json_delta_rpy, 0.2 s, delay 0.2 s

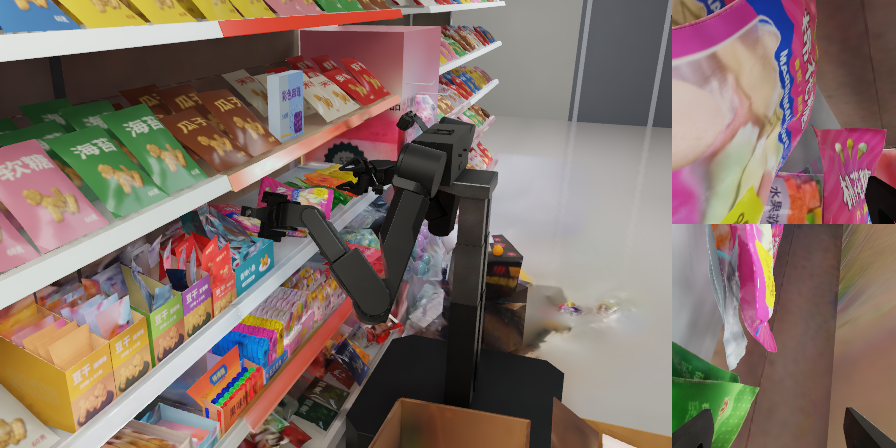R 327 -55 98, 64 76 1, -22 17 96, 65. L 422 287 65, 79 -53 -30, 6 -43 90, 84. Camera -393 1723 644, 36 -87 -34, -92 -38 0

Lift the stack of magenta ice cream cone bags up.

{"right": {"position": {"x": -0.6, "y": 5.5, "z": -1.7}, "rotation": {"roll": -0.9, "pitch": -0.2, "yaw": 0.1}}, "left": {"grip": 0.85}}
